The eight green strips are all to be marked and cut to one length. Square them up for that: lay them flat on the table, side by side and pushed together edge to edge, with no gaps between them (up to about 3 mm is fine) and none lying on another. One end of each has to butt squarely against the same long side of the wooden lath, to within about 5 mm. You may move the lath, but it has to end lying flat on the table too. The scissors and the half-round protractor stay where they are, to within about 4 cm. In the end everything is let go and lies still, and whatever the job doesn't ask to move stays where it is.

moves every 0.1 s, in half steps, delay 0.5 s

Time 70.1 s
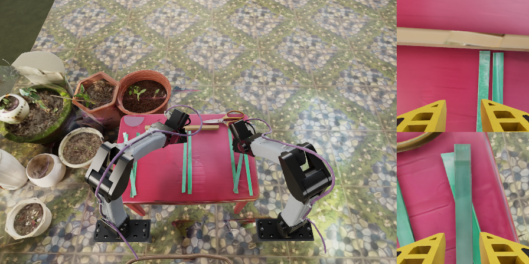C562 R546747361511590542597499477025 L469736368503589545600493506025

R498502504 L436476495506496501500
R497502506 L442478498508496501500
R495500506 L440480500510498501500
R495500506 L424482496510494501500
R495500506 L441478502510496501500
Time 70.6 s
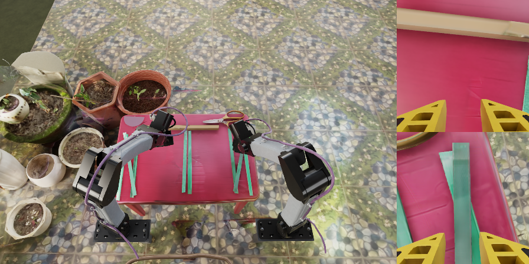C562 R546748361511590542597499477025 L453737365497591542599497513025

R495500506 L445478504512498499500
R497500506502500500500 L443482506514498501500
R497500508 L425486502512496501500
R497502508 L421488504512494501500
R497502506 L433488507514496501500
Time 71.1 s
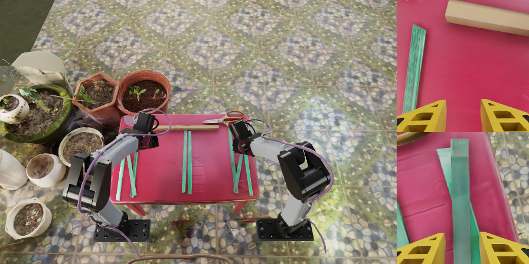C562 R547749361511591541597499477025 L436738362492591541598499520025

R498502504500500500500 L447488508514500501500
R498502504 L471484511512502501500
R498504504 L478486514514504501500
R500504500 L483490512512504501500
R500504500 L481496510510502501500
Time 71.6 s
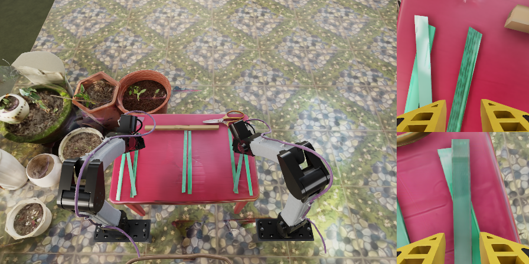C562 R546749361511591541597499477025 L421741361488591540596500527025

R500504500 L481496510510500501500
R500504498 L487496511510502501500
R500504498 L493502507508502499500
R500506498 L495506508506502499500
R500506498 L497510508506502499500
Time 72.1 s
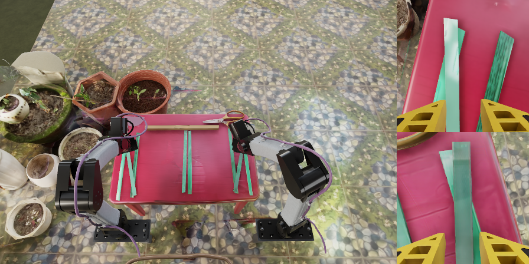C562 R546749362511590541597499477025 L415742361487590542596501528025

R500506498 L499512508
R500506498 L499510506
R500506498 L501504506
R500506498 L501500506
R500506498 L501498506
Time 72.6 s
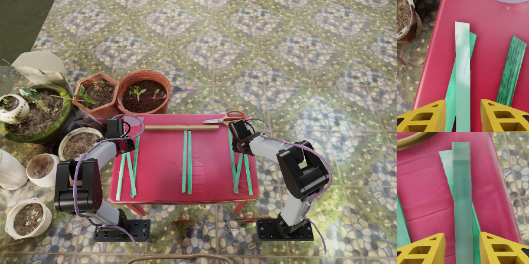C562 R546749362511590541597499476025 L413743361487589544596500528025

R500506498 L502500504
R500506496 L502500504
R500506496
R500506498
R500506496
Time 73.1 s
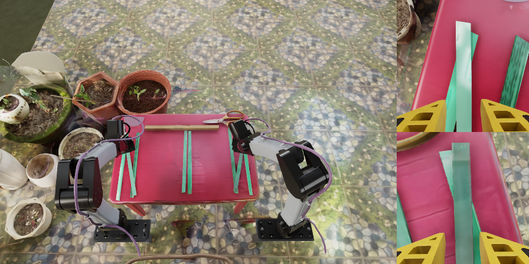C562 R546749362511590542597499476025 L413744361487589544596500528025

R500506496
R500506496
R500506498
R500506498498500500475
R500506496498500500475
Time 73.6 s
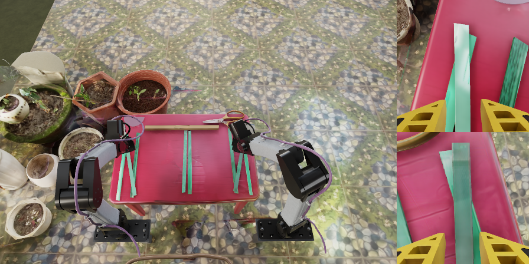C562 R546749362511590542597499476025 L414744362488588546596499527025

R501506494496500500487
R501506494496500500487
R501506494496500500487
R501492494 L500504498
R499480494 L500506498498500500500
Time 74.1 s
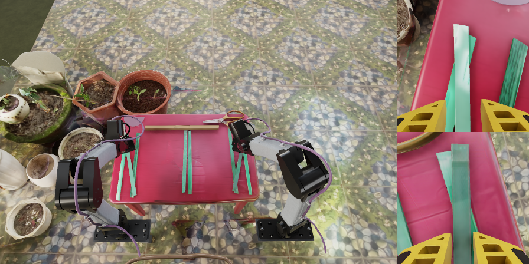C562 R546749363511590542597499476014 L413744362488588546596499527025

R485458492496498502490 L500510500
R471436489 L500510502496500500500
R445432486498494502490 L500508502
R424434480500490504490 L500504504
R420440475500490504490 L499498506
R422452476500492504490 L499498506
R424464478498494504490 L499500506500500500500
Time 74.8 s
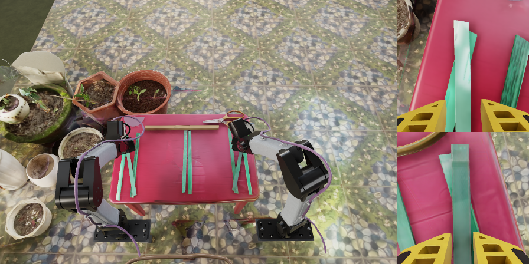C562 R544746364511591541597499477014 L414746361488589544596500527025

R420474477498494502490 L501500506
R444486478496496500490 L501500506
R444490478494496499490 L501496506
R440488479496496500490 L501496508
R422486482496494502490 L501498508500500500500
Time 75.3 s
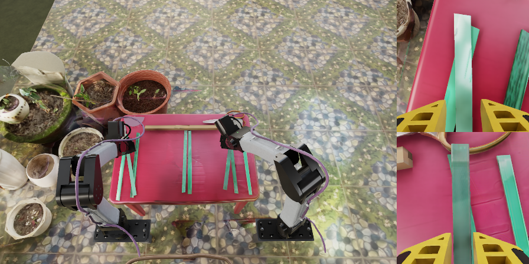C562 R528738363504590543599503485014 L413747361488589543596500527025

R438486479498494500490 L501498508
R440492479498494500490 L501498508
R440496481498494500490 L501496508
R435496483498494500490 L501498508
R433504483498494500490 L501498508
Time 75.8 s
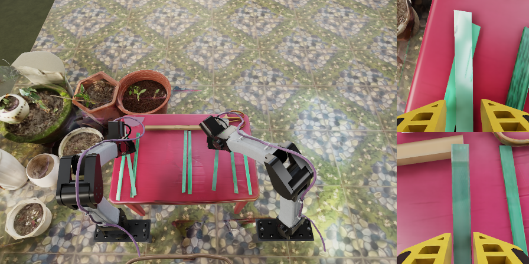C562 R513738361499591543600505491014 L413748361488590542596500527025

R443506484498496500490 L501500508500500500500
R459508488498496500490 L501500508
R475514489 L501500508
R485514492 L501502508
R484510496 L501502508
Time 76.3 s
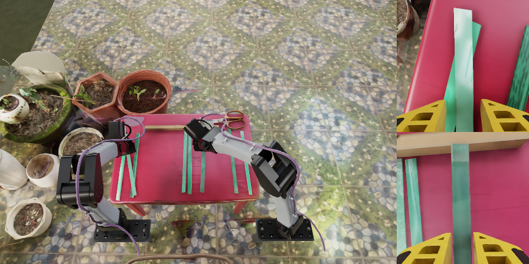C562 R499739360495590543600507498014 L413748360488590542596500527025

R484504502 L499502506
R483498506 L500504502498500500500
R483494510502500504490 L500504500
R483490510 L500504500
R487490513 L500504498
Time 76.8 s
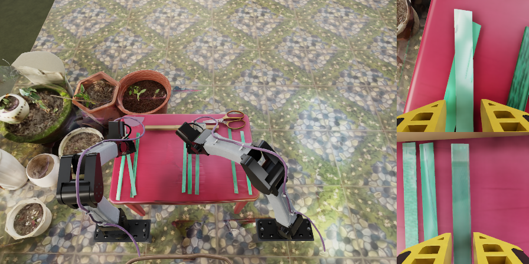C562 R495745359496591540600504500014 L413748361488590542596500527025

R491490511 L500506496
R493492511 L500506496
R493490509 L500506496
R497486508 L500506496
R497484508 L500506496
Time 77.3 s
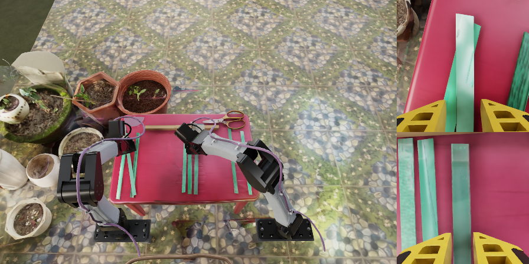C562 R493748361496591540600505500014 L413748362488590542596500527025

R495482508 L500506496
R495482508 L500506496
R497484506 L500506496
R500490502 L500506496
R500492500 L500506496
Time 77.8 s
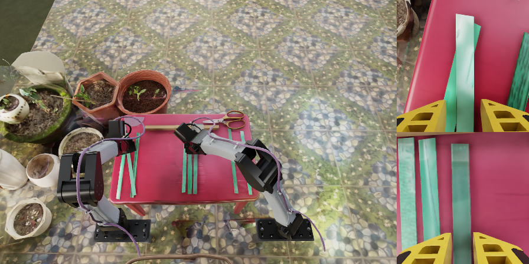C562 R492748361495592540600505500014 L413748362488590542596500527025

R500492500 L500506496
R500492500 L500506496
R500492500 L500506496
R500492500 L500506496
R500492500 L500506496
R500492500 L500506496
R500494498 L500506496
R502494498 L500504496
R502494498 L500506496
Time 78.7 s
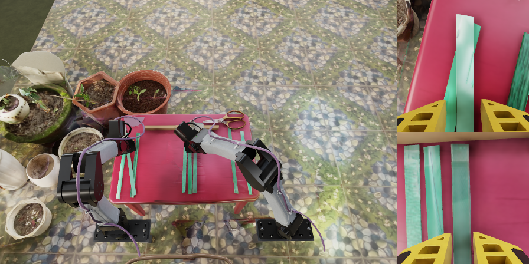C562 R492747362495591541600506500014 L413748362488590542596500527025

R502494498 L500506496
R502494498 L500506496
R500494498 L500506496
R500494498 L500506496
R500494500 L500506496
R500494500 L500506496
L500506496
L500506496
L500506496
L500506496
R500504498500500500514 L500506496496500500475
R500502498500500500512 L500506496496500500475
R502504498498500498509 L503506492496500500488
L503506492496500500488
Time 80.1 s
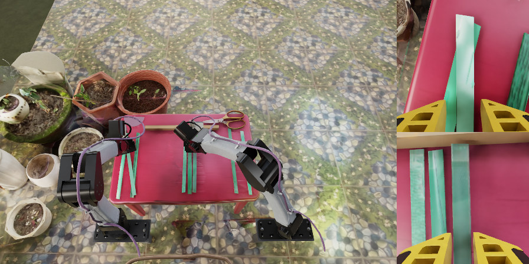C562 R492746362494591541600506500014 L413748362488590542596500527025

L503506492496500500488
L503506492
R498496502502500502500 L505494490
R498490502 L505482490
R500478502 L517460490496502500490
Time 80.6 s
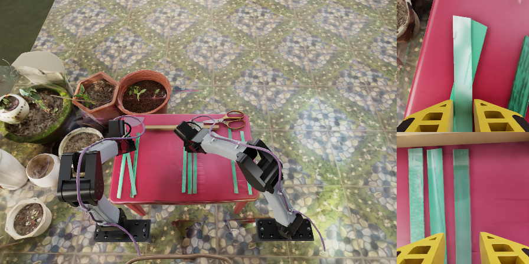C562 R492746362494591541600506500025 L413748363488590543596500528013

R502468500 L529440489496504498490
R504458500 L553432490498506498490
R504450502 L577426492502508496490
R504454504 L577434494504508496490
R517458508504500500500 L577446490504506496490
R531462509 L576454490504504496490
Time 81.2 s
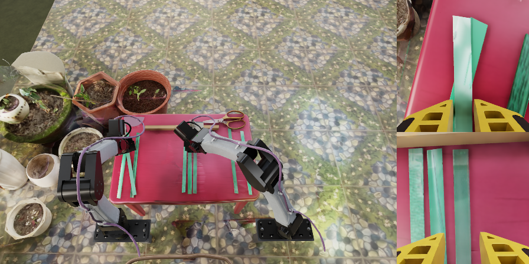C562 R492745362495591541600506500025 L415747362488591539596501526014

R543464509 L583456493506504497490
R538482502 L557456498508500499490
R546500499499498494500 L554456500510498499490
R553514496497496492500 L558460500510498501490
R564518499499496492500 L576460500510502501490
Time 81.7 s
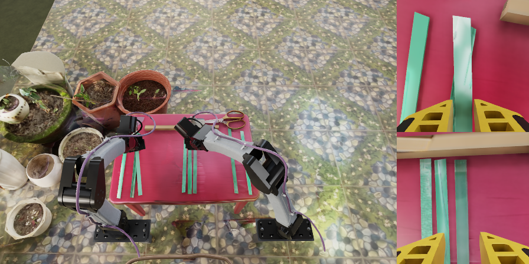C562 R494737363493590542600507500025 L430742360495592539598498517014

R544508505 L556462502510500501490
R541502510 L552470502508498501490
R541500514506494503500 L555480498506498501490
R555506514506494501500 L571484498504502500490
R562510519506496501500 L585490497504504500490
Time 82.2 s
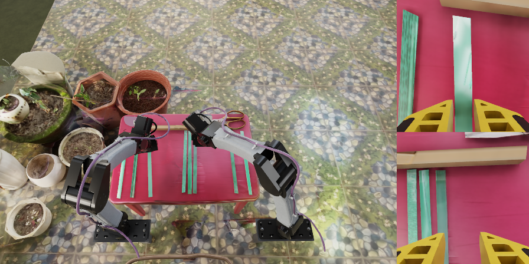C562 R505734363497591541600503499025 L447739359501591540599495509014

R562512519508494501500 L583492499504502500490
R547514515508494501500 L560490500506500501490
R544516517508494501500 L554498504506498501490
R540518518508494503500 L546502507508498501490
R531514515508494503500 L537500510508498501490
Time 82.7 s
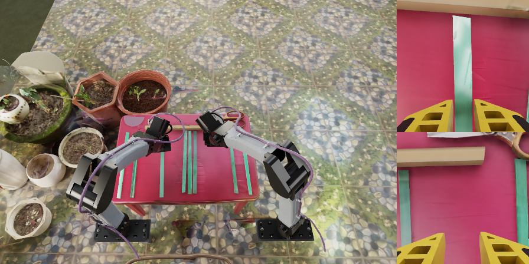C562 R518735364499591542600502500025 L462739359505591541600493503014

R527518515508494503500 L527500515510496499490
R516518516508494503500 L518496522512494499490
R515520514508494503500 L516496524512494499490
R513522513508496503500 L513496526512496499490
R507522511508496505500 L513490526512496499490
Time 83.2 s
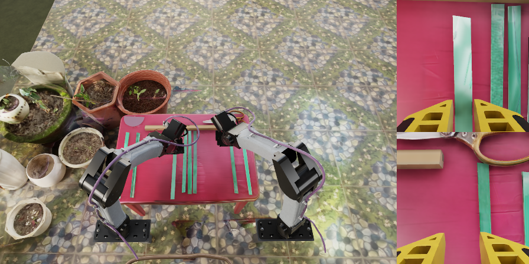C562 R528738365500591542600500500025 L471743357507592538600493499014

R503520510506498505500 L511488527510496499490
R499518510506498505500 L509484527510496501490
R499520510506498505500 L507486529510496501490
R499526506 L503488528508496501490
R499528506 L501488526508496501490
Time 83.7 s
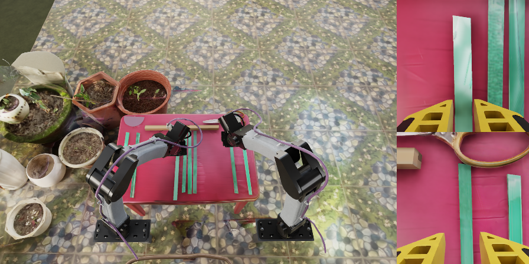C562 R533741366500590543600499502025 L473747358506592538600494499014

R497524506 L502488518508498501490
R497522506 L499488514506498503490
R500524502 L499488512506498503490
R500524502 L499488512506498503490
R500524500 L497488510506498503490
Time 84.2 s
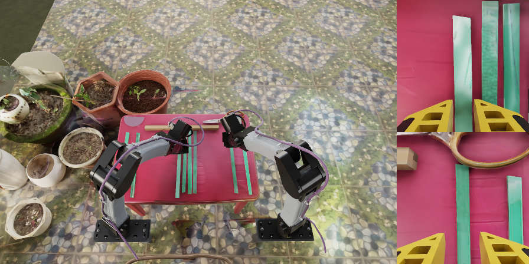C562 R533742367498589545600501503025 L475748361507592539600493499014

R500522502 L497488510506498503490
R500520502 L497488510506498503490
R500516500 L499488508
R502512498 L500492504
R500506498 L500494502
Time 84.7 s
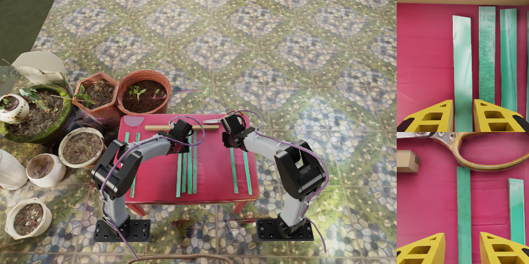C562 R533743367497589546600501503025 L475748362507592539600493499014

R500502498 L500494500
L502496500
L502496498
L502496500
L500496500
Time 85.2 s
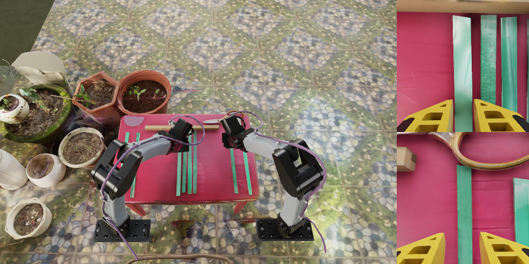C562 R533745368497589546600502504025 L474747363505591541600495500014

L500496500
L500496500
L500496500
L500496500
L502496498
L502496498
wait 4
L500498500500500498514
L500498500500500498513
L500500498500500500511
hold
hold
L498504500
R502504498 L498494500500500498500
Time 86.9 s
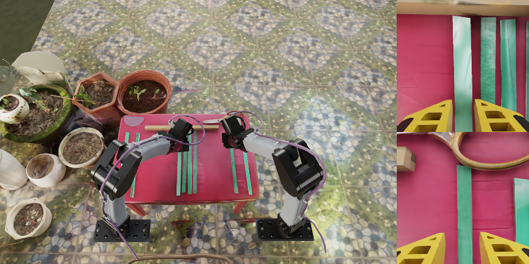C562 R533745368497589546600502504025 L474746363505591542600494500025

R502508498498500498500 L498484500502500496500
R502512498 L496466498
R502514500496500498500 L494452495
R500512500 L469448493498500502500
R500510502 L445450492495500506500
R500504504 L448464496495500506500
R500502504 L436482495495502506500
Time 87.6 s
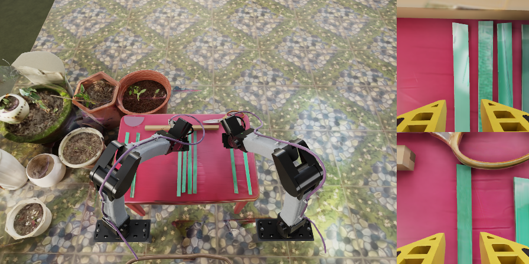C562 R533746367497589545600501503025 L475742364507589545600492500025

R498502504500500500500 L427500488493504507500
R498502504 L415510485493504507500
R498504504 L409516482493504507500
R497502506 L413518485493506505500
R497502506500500500500 L419518489496508504500
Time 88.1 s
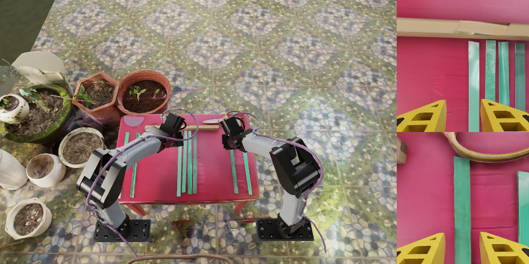C562 R533748367498590543600500503025 L466732365505588548600493503025

R497502506 L422520496498508502500
R497502508 L424520498500510502500
R497498508 L432520501502510502500
R497498508 L438522501502510500500
R497500508 L449522503504512500500
